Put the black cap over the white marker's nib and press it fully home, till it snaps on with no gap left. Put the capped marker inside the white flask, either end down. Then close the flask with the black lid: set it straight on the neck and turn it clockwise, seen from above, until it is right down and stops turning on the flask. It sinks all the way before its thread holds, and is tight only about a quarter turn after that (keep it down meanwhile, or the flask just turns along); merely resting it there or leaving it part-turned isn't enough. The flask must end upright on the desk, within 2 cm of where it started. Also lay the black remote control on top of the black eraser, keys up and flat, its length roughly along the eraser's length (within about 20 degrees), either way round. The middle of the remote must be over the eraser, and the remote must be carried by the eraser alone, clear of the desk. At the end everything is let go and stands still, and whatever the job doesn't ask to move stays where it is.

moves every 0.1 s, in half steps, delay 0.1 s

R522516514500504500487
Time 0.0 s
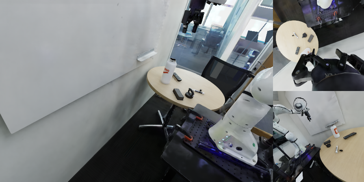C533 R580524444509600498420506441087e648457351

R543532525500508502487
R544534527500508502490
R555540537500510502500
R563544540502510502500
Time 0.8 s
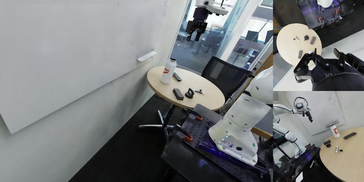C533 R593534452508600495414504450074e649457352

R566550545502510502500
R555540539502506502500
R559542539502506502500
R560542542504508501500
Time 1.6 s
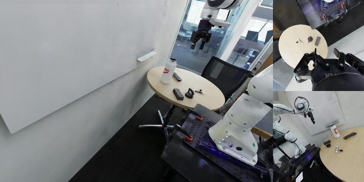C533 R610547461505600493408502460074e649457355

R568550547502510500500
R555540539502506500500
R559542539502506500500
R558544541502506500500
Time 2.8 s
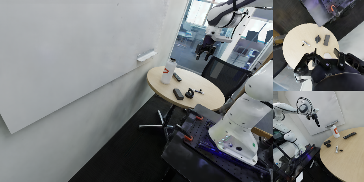C533 R634567477503600493403501474074e643458370

R525558587
R518560592504502501500
R513560597
R509562599504500501500
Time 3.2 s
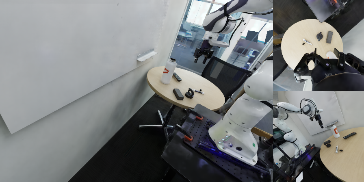C533 R637576487502600494403500477074e638461381

R507562600
R505562602
R504544582
R501546583504500501500
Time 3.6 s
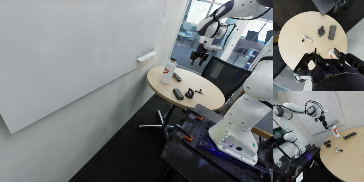C533 R638585497502600494402501478074e632467393

R497548587
R496552594
R498542579
R499546583504500503500
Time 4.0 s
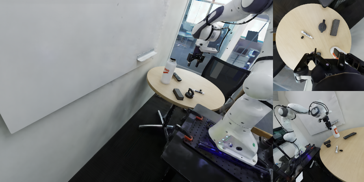C533 R638592506502600495402501479074e629473402

R499550587506500503500
R497556597506500503500
R498544579506498503500
R495548582506498503500
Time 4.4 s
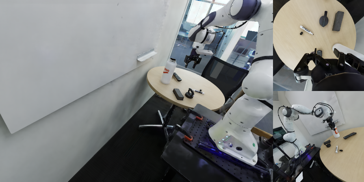C533 R638599515502600496402501480074e627480411

R495550586506498503500
R493554596505498505500
R496542580503498505500
R497546583
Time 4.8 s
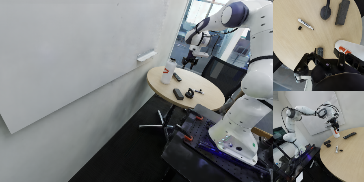C533 R637607525502600497402502480074e626489418

R495550584503498505500
R494554592
R493542572
R493548572
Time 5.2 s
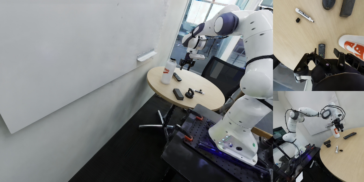C533 R637614534502600499402502480074e627499425

R493548572501500504500
R491548571
R493542562
R494540552
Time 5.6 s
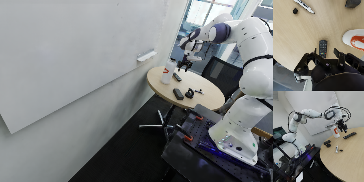C533 R637621541503600499402502479074e628510430

R494534542501504504500
R493528533501504506500
R491524529501504506500
R492518525501502506500
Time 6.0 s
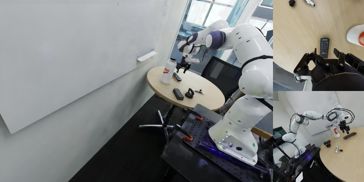C533 R637627545502600499402502479074e629518433

R492514523
R493514521
R493512519
R493512517
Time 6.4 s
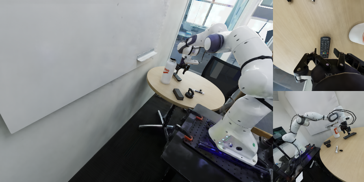C533 R637630546502600500402502478074e630522434

R494506515499504504500
R494502513499504504500
R492496511501504504500
R494494511
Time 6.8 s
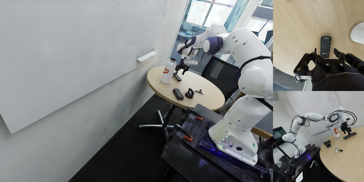C533 R637632547502600500402502479074e630524434

R495494509
R495496507
R497498506
hold
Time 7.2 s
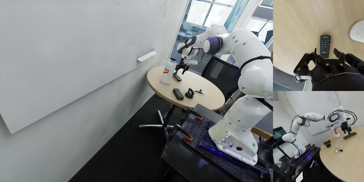C533 R636631548501600500402501480074e630524434

hold
hold
hold
hold
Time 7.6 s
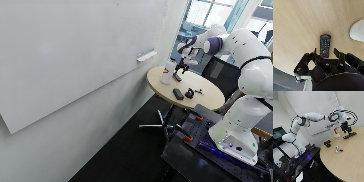C533 R636631548500600500402500480074e631525435

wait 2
R498518500
R496532501
R496534501
R497538504
R499536506
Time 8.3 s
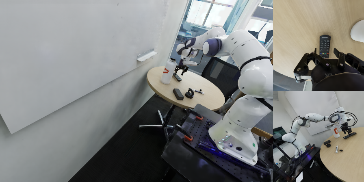C533 R635635548500600499402500480074e631528435

R499532508
R500526510
R500518510
R500516510
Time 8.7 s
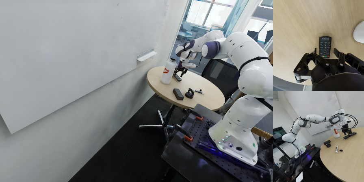C533 R635639547500600498402500480074e631531435

R501516508
R501518508
R501520508
R500516510
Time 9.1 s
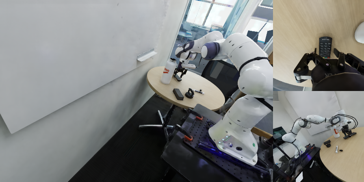C533 R635641547500600498402500480074e631532435

R502510512
R502506512
R502502512
R502502512
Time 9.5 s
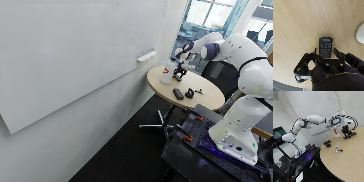C533 R635642547500600498402500480074e631533436

R500502510
R501504508
R501504504
hold
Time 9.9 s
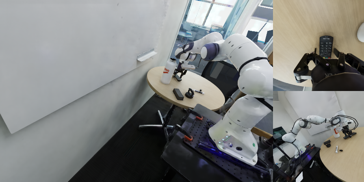C533 R635643548500600500402500480074e631533436

hold
hold
hold
hold
R498498498498498500460
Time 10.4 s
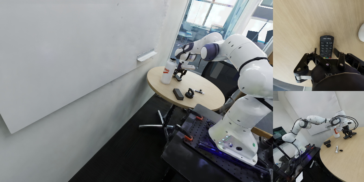C533 R635643548500600501402500480074e631534436

R498498498498498500460
R500498498498498500460
R500498498498498500460
R500498498498498500460
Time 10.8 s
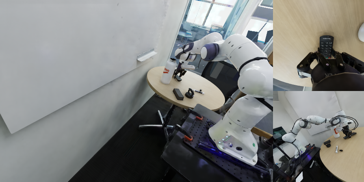C533 R635643548500600501402500480051e631534436

R500498498498498500460
R500498498498498500460
hold
hold
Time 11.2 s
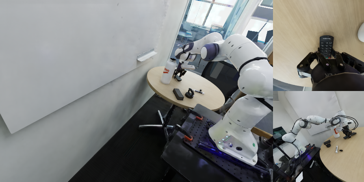C533 R635643548500600500402500480051e631534436

hold
hold
R502482500
R502464500
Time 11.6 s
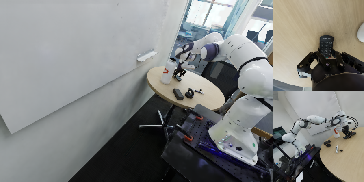C533 R635643548500600500402500479051e631534436

R503440494
R506420485
R514412462
R520412436496502499490
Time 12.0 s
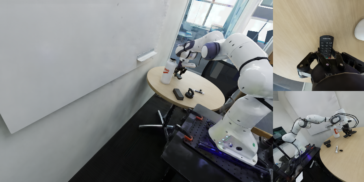C533 R635635550499600502402500479051e631529435

R525424407
R527436389496504497490
R525450389
R527458379
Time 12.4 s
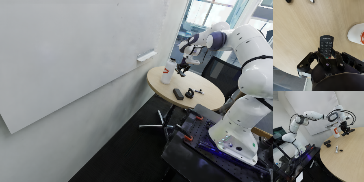C533 R639627543499600500402499480051e631515432

R528460373501504496490
R531462367501504496490
R526462360
R518462357500504498490
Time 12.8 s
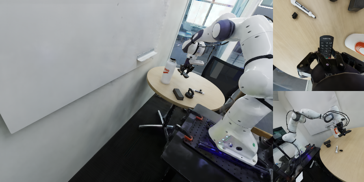C533 R643624530499600500402499482051e630501426

R513464362
R499468362502504498490
R489472363502504498490
R483478372503504496490
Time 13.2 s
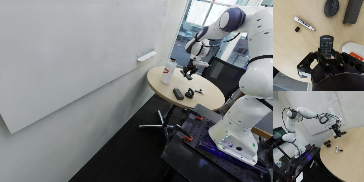C533 R643621516499600499401499483051e629490419

R473482374503506496490
R464486377503506496490
R460488378503508496490
R456490380504508499490
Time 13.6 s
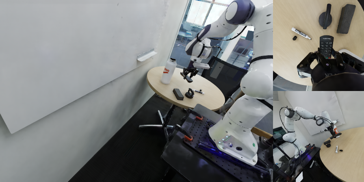C533 R637621503499600499401499483051e627482412

R454492380504508499490
R454492380504508499490
R454494380504510499490
R454494382504510499490
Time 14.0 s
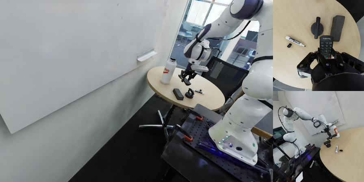C533 R629622491499600499401499485051e625477406

R455494386504508499490
R457502388504508499490
R460512393504508499490
R472510409504508499490
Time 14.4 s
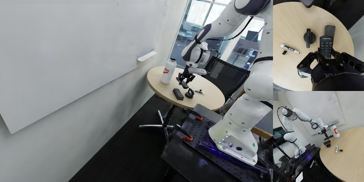C533 R621624479500600499401500486051e623474402

R478520422504508499490
R484522435504508501490
R488522444504508501490
R495526455504508501490
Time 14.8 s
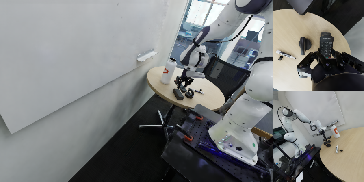C533 R617628472500600499401500486051e621473401

R502528464504508501490
R507528471504508501490
R510528475504506501490
R512524478504506501490
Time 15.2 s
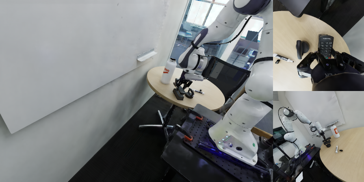C533 R616632469500600499401500488051e620475402

R512522478
R512520478
R512518478
R511512479
